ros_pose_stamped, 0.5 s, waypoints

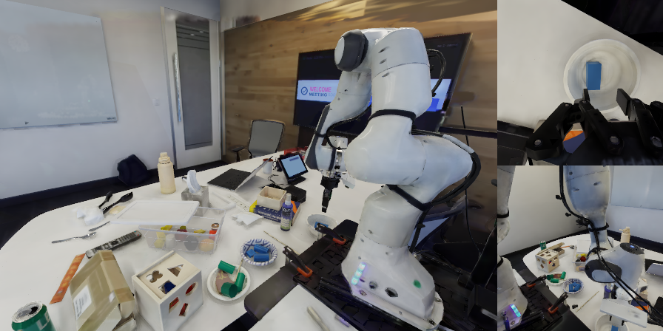R 304 -328 133, 0 1 -100, -36 93 1, 45. Camera -94 563 658, 68 -65 -34, -68 -73 3
pose: {position: {x: 0.3043, y: -0.3280, z: 0.1328}, orientation: {x: 0.182, y: -0.983, z: -0.004, w: 0.001}}
gripper: {position: 0.0448}

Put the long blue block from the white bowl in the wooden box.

pose: {position: {x: 0.3060, y: -0.3278, z: 0.0345}, orientation: {x: 0.182, y: -0.983, z: -0.004, w: 0.001}}
gripper: {position: 0.0440}
